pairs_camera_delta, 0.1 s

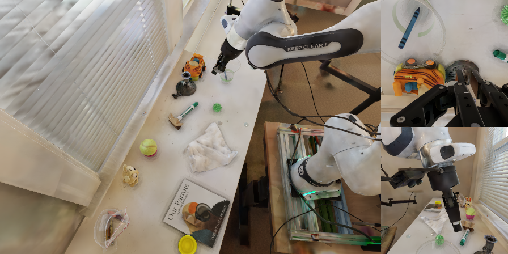R 100 -229 857, -33 35 88, -29 85 -45, 16. Camera 799, 1 -45 -89

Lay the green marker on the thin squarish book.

position x=-26 y=+24 z=+2 rotation rx=-0.2 ry=-0.9 rz=-13.5 grip=+1
